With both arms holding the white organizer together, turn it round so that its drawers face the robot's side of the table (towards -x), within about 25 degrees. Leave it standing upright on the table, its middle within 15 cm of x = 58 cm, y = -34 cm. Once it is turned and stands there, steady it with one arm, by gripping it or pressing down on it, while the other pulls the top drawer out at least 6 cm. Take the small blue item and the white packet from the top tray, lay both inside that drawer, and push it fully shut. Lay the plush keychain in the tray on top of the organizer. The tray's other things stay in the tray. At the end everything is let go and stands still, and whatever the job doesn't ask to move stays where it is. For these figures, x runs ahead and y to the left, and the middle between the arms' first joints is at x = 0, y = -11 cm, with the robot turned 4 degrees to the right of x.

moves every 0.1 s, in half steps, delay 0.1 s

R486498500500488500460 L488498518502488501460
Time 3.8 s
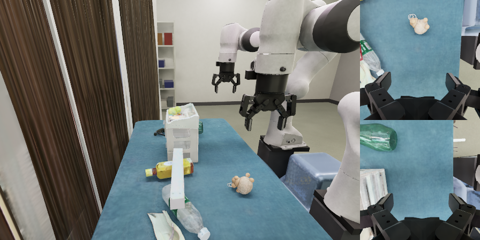C520 R558553498500600501600500501085e676469497 L559554371501600500600499502085e677468372

R474496499498476499460 L476496537502476504460
R448492502497458498460 L451494573506460506460
R434490501496446495465 L439494594509446508464
R422488501496440495474 L428494608511440509473
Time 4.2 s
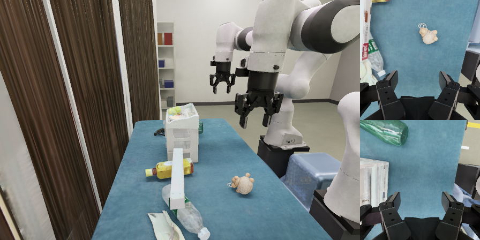C520 R552552497501600499597499524060e669466499 L553553381497600503597502525060e673466373

R421488500496436495483 L429494609508438510482
R421490503495434497491 L428496608508436510491
R423492504495436497500 L427498610509436508500
R424498502496436495500 L426500607511436509500
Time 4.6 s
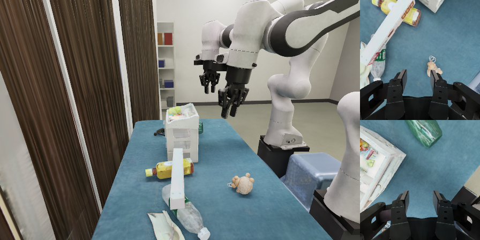C520 R536550497504600498575499566038e651462501 L538551403487599506575506566038e662463378

R423498499496434495500 L425502609509434511500
R422500498495434497500 L428504608508434510500
R421502500495436497500 L428506608508436510500
R425504500496438495500 L427506598508440510500
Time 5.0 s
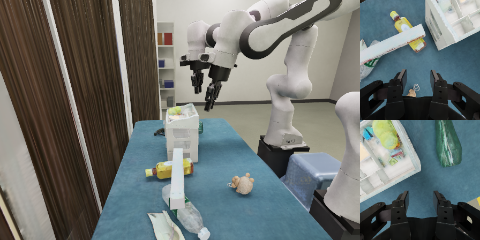C520 R520550497507600498535499594038e633461500 L524552426477597505535504594038e648462383

R457502500498466496500 L454504558504466505500
R457502500497466498500 L459506554502468504500
R477498502497474498500 L472500532502472504500
R469514499497478498500 L465514549501476506500
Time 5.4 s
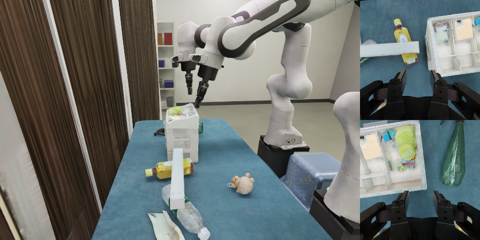C520 R510551498509600499505501600038e622462497 L514553439471596501506501600038e633462383

R474530499499476497500 L465528542505474503500
R484534499498484499500 L467534528502484504500
R493532500 L478532512
R500514500 L493514496
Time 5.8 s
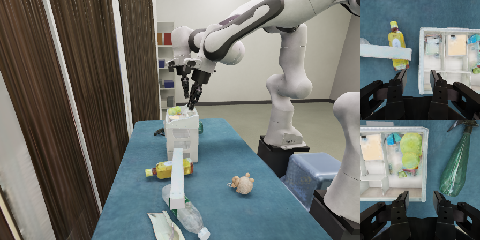C520 R506557497511599499493502600038e616464496 L508558446469595499493499600038e621464381

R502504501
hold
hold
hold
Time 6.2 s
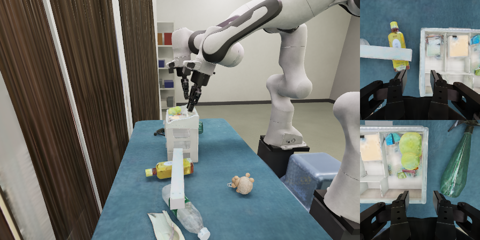C520 R506558498511599499493502600038e615464496 L508559446469595499493499600038e619464381

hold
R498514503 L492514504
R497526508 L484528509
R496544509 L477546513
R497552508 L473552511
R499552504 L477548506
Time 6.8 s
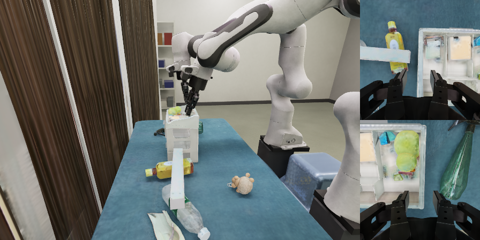C520 R506564499511599499493502600038e614465496 L505565447469595498493499600038e613466380

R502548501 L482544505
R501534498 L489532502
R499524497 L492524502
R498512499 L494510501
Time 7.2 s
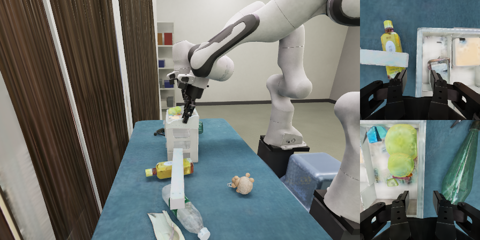C520 R506572499511599499493502600038e611465495 L502573447469595498493499600038e606469379

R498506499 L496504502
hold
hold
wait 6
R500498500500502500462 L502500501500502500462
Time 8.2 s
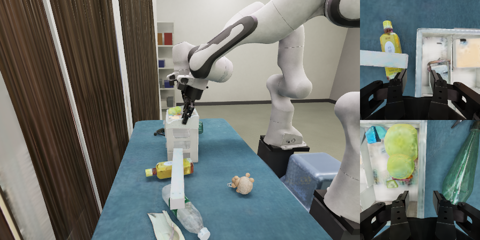C520 R506573499511599499493502600038e611466495 L501574448469595499493499600038e605470379

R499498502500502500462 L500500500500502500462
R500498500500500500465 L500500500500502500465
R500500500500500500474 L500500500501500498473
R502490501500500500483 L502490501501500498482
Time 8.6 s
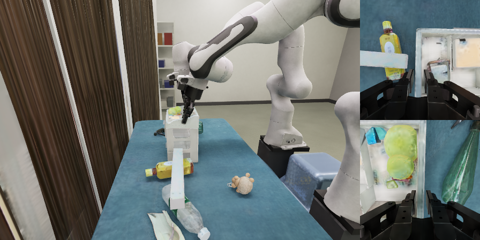C520 R506573499511599499493502600017e611466495 L501574448469595499494499600018e605470379

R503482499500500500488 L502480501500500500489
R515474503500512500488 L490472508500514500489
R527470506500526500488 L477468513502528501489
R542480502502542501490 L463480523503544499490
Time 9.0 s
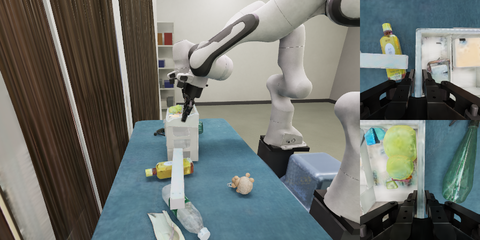C520 R508571499511599498500502600011e613465496 L500572448469595500500500600011e604470379

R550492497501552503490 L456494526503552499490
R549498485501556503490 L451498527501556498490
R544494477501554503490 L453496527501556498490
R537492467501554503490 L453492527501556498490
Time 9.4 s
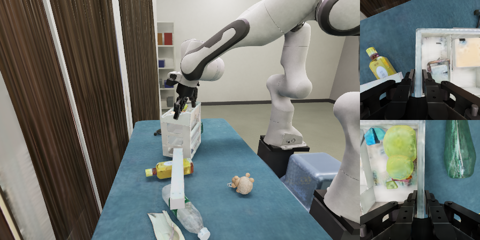C520 R518570498510599495537501593011e623462498 L492571453472595512537500593011e596475376

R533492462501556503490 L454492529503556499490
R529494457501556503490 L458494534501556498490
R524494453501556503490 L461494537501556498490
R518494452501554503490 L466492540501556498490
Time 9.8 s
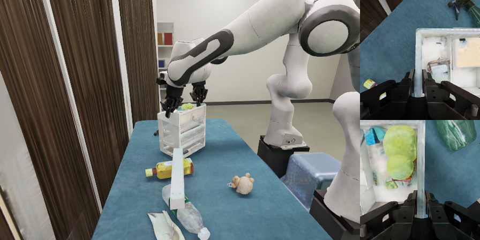C520 R525570490507599492572501570011e631461499 L483571459479595522571499570011e585484373

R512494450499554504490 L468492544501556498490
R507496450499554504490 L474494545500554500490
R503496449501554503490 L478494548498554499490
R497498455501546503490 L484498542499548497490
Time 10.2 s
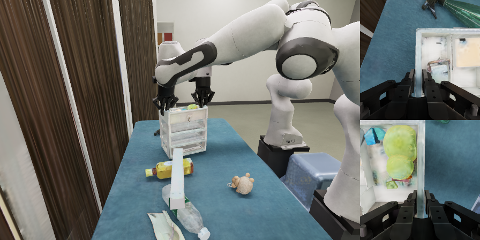C520 R528570481503599490592501540011e635461498 L477571467488595529591500540011e577494374

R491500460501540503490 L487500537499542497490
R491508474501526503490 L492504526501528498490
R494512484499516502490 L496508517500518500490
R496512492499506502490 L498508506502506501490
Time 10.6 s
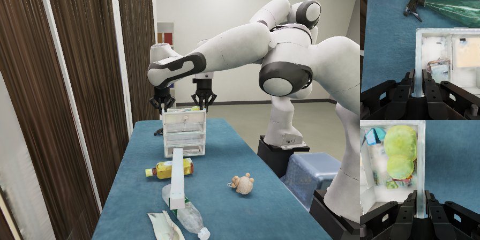C520 R527572473500599490599501511012e635461497 L475574475498595530599499511011e570504381

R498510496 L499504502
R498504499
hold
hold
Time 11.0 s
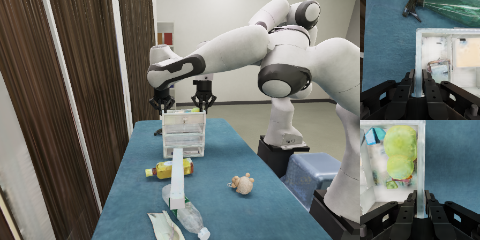C520 R527573472500599489600501509012e634461496 L475574475498595531600499509011e570505381

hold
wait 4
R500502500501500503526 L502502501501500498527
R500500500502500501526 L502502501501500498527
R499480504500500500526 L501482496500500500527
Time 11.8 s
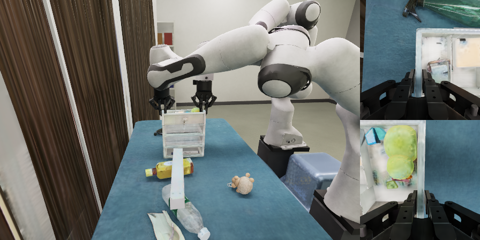C520 R527573472499599489600502509016e634461497 L475574475498595531600499510012e570505381

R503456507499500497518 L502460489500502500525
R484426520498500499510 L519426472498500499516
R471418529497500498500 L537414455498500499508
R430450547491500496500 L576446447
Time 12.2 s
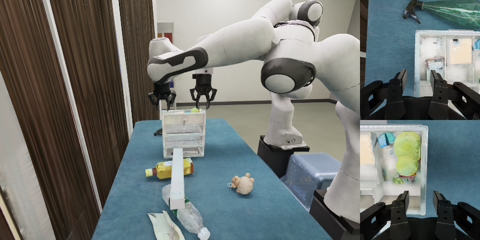C520 R526566473498599488599503510038e637460497 L475568473498595531600499509038e572502380

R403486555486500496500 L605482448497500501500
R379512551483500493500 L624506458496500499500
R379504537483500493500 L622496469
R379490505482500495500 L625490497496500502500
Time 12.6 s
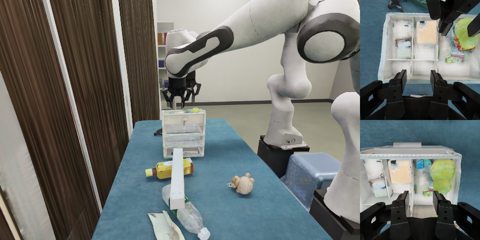C520 R505561484500598478600502509038e619464496 L496561463499596529600498509038e587482368

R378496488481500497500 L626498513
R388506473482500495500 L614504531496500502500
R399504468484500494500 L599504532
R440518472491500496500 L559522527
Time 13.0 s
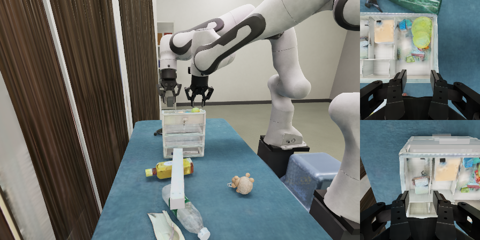C520 R483561482502594467600501509038e598472494 L518561466498596527600500509038e603470369

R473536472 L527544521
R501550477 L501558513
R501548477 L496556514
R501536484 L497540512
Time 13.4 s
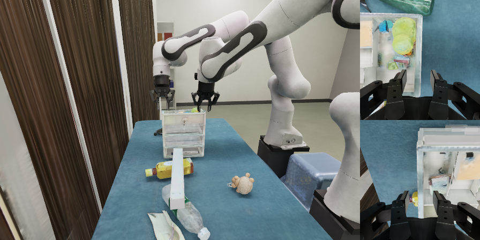C520 R475569476503593463600500509038e589478493 L527570471498596527600499509038e604470372

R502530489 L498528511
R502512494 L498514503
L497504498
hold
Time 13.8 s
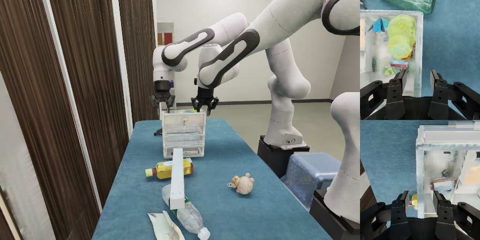C520 R475574474503593463600500509038e588479492 L526575473498596527600500509038e600472373

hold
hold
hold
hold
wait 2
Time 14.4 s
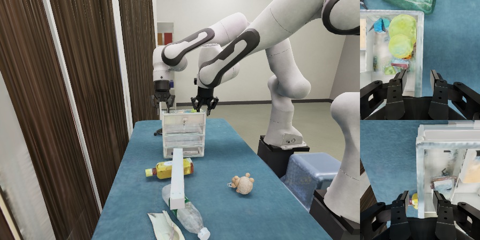C520 R475574474503593463600500509038e588479492 L526575473497596527600500509038e601472373

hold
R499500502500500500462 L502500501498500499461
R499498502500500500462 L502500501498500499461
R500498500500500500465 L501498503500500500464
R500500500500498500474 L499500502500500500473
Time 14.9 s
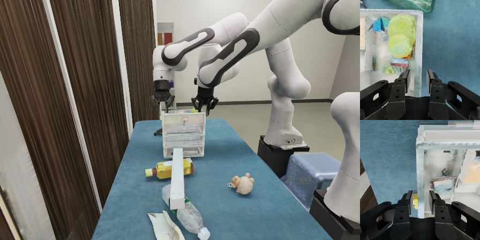C520 R475574474503593463600500509022e588479492 L526574473498597526600500509022e601472373

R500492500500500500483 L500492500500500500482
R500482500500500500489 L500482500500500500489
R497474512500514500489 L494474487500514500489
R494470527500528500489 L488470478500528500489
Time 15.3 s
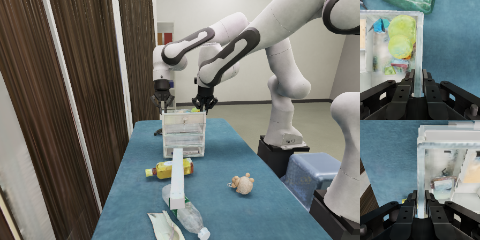C520 R475573474504593463600500510011e588479492 L527574473498597526600500509011e601472373

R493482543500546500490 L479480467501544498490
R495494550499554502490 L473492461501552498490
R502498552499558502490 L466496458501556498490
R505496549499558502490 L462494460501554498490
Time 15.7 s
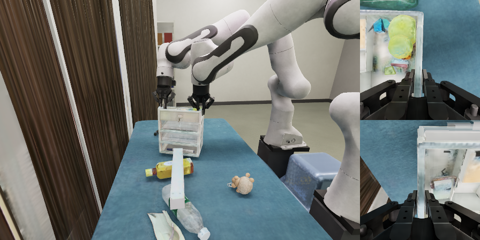C520 R474570482494593464598499480012e592476494 L523571466505597525598500479011e598473368

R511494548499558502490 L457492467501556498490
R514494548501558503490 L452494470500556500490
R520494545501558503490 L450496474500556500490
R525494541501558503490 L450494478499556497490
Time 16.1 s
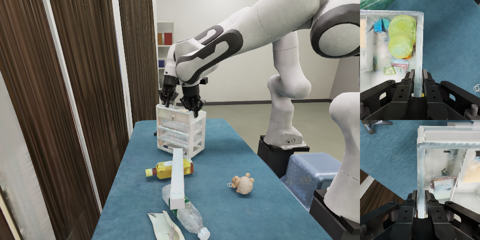C520 R477570492479593469582499442012e600471495 L514571457515597521581500442011e589481363

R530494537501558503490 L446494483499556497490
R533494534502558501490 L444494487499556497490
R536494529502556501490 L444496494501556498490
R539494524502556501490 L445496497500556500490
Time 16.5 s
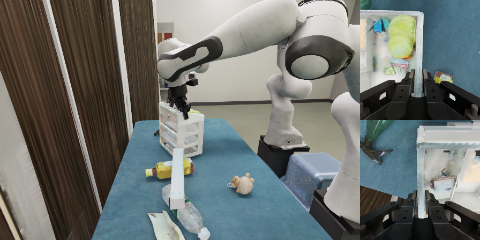C520 R484570501468593482547499411012e610466496 L502571453523597512546500411011e578493367

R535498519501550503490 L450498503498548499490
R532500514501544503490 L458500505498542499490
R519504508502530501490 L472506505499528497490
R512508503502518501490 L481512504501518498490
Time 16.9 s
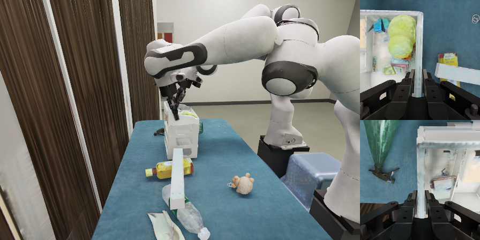C520 R492572504464593494515500401012e617464497 L492572453525597503514499401011e571503377

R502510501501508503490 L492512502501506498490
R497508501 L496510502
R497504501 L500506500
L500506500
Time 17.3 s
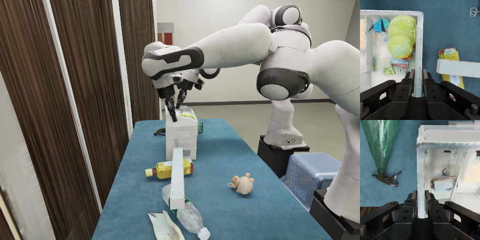C520 R493574505463593497510501400011e618463497 L491574453526597502509499400011e570506380

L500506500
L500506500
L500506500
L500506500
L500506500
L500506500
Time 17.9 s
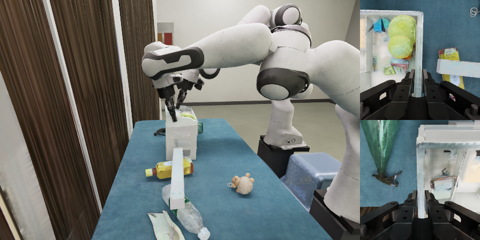C520 R493574505463593497509500400011e618463497 L491574453526597502510499400011e570506380

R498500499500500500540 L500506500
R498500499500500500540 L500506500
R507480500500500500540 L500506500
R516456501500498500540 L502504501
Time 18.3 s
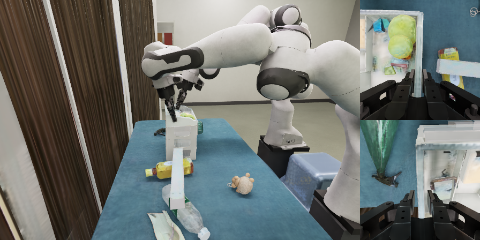C520 R493574504463593497509500400025e619463497 L491574453526597502510499400011e569506380

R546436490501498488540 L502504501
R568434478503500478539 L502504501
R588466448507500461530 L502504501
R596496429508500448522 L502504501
